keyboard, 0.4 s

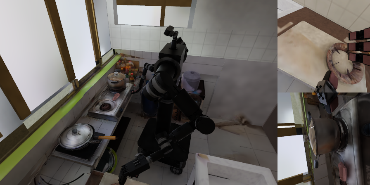R -63 1032 1773, -28 57 77, -63 50 -60, 116, tips -36 85 168, 75 208 224, 57 235 200, 55 254 168. L -34 1054 498, -55 78 29, 38 -7 92, 82, tips -27 -96 159, -5 -184 190, -12 -204 163, -11 -222 133. Camera 1226, 0 56 83, 100 0 0

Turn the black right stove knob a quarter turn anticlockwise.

R> a5 r5 s11 i5 q3 l1 x1 index 4 0 0 L> x1
